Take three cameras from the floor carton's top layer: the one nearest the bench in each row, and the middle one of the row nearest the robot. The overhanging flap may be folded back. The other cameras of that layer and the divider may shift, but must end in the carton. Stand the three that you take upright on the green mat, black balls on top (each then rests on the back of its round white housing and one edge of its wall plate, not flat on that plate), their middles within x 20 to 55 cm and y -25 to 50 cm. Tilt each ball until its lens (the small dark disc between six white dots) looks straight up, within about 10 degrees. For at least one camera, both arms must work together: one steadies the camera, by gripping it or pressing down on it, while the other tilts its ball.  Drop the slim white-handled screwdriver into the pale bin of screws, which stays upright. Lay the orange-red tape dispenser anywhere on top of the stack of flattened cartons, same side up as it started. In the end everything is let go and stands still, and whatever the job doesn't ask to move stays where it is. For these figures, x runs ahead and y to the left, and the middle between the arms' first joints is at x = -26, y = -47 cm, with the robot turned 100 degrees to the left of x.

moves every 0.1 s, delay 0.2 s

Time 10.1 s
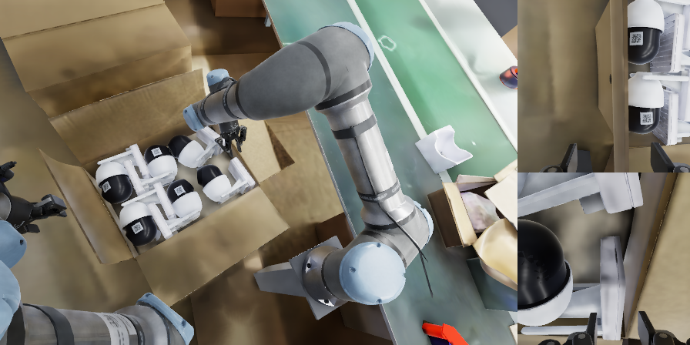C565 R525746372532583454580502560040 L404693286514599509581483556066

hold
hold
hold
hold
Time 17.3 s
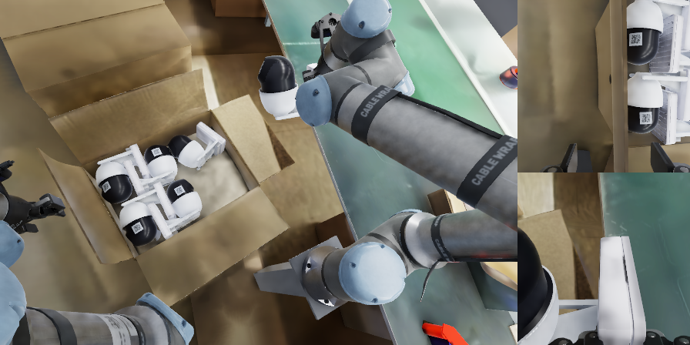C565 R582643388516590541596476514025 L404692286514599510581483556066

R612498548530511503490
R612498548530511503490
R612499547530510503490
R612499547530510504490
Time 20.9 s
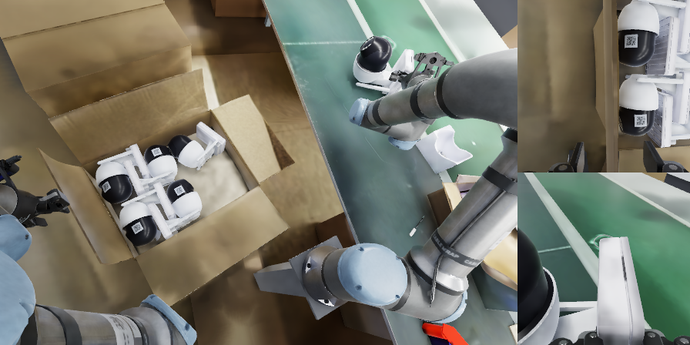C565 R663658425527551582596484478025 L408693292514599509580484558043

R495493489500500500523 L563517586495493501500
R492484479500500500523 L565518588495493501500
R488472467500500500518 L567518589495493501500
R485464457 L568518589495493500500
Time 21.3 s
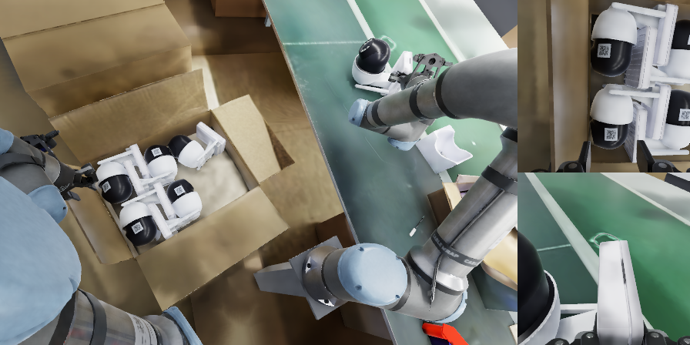C565 R663658424527552581596484478046 L422697312513599506577486563043

R478461460493496497500 L568518590495493500500
R473462465487491494500 L568518590495493500500
R465466480476483488500 L568518590495493501500
R459471493467477483500 L568518589495493501500
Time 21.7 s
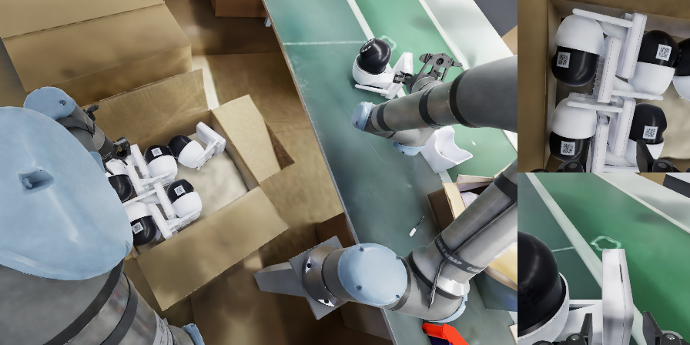C565 R659649415526553581596483480048 L437701334513599503573489568043

R454474503460471480500 L568519589495493501500
R452475509457468478500 L568519589495493501500
R452476512455467477500 L568519589494493501500
R453476514454466476500 L567518589494493501500
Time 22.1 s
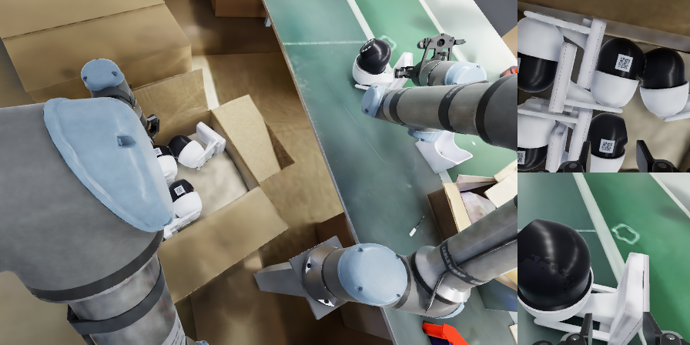C565 R649642414521570568594467506048 L453705356512599499569492572043

R456478519453466476460 L567518589494493500500
R460480522453466476460 L567518589495493500500
R465482528452465476460 L567520588495493500500
R469486532452465476490 L567521588495493501500
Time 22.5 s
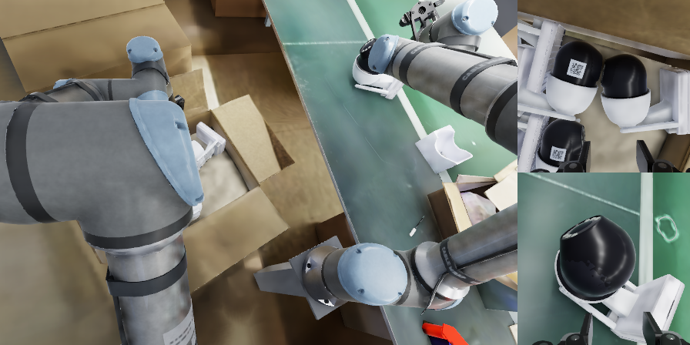C565 R638636420522589540577459549041 L470710381511599495564497577043

R473488536452465476466 L562537578495493501500
R475489539452466476481 L557553569496494501500
R478491538455468477492 L543572547497496500500
R480492536458470478492 L530586529498497500500
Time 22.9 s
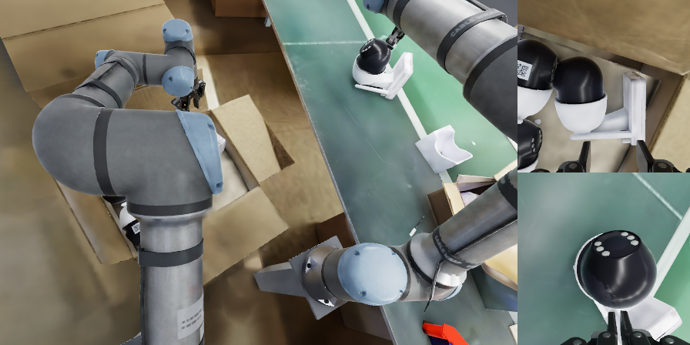C565 R632633427531594515554469579008 L484716399511599492560499580043

R483493530465475482500 L518582514
R486495524471479486500 L511573505
R490497516480486490500 L506552501
R494499510487491494500 L504533499
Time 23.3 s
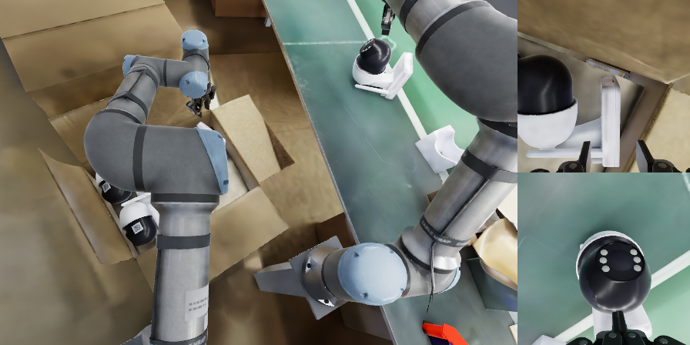C565 R627630436547588494530491595000 L490735406511599491558501581043

R496501505493495497500 L502519499
R498502502496498498500 L502510499
R499503500 L501506500
R499503500 L501503500
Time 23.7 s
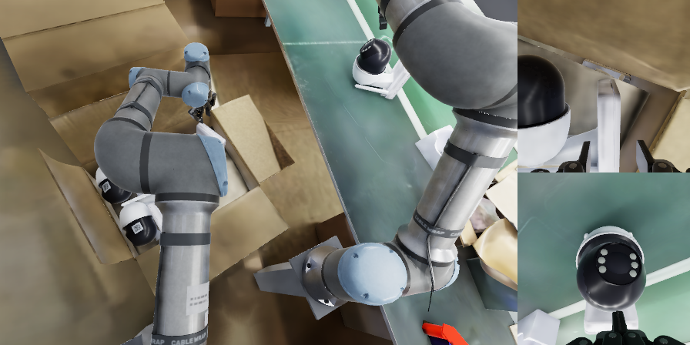C565 R626629438551585489522499597000 L491742406511599491558501581043

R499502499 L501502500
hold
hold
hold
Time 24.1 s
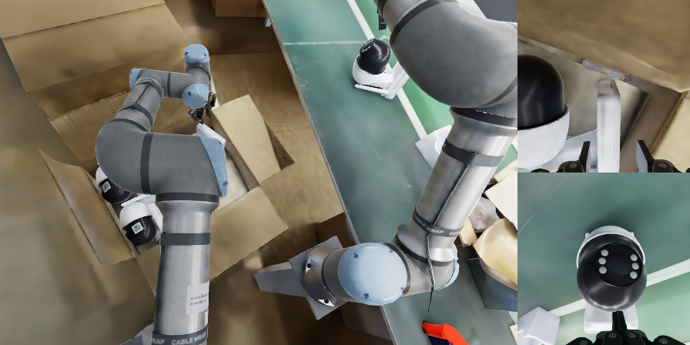C565 R626630438552585488522500598000 L491743406511599491558501582043

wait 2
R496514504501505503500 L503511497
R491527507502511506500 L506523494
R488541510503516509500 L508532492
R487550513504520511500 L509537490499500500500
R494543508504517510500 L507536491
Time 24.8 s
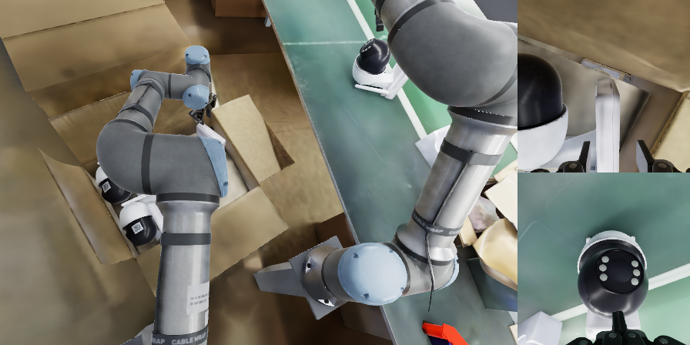C565 R623635439548587485529500596000 L492747405511599491558501582043

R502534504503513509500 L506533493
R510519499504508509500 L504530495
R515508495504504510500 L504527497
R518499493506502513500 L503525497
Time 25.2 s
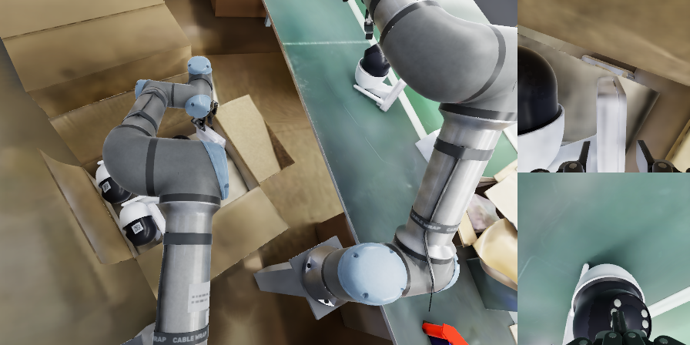C565 R623644441539591483540500592000 L494755403511599490558501581043

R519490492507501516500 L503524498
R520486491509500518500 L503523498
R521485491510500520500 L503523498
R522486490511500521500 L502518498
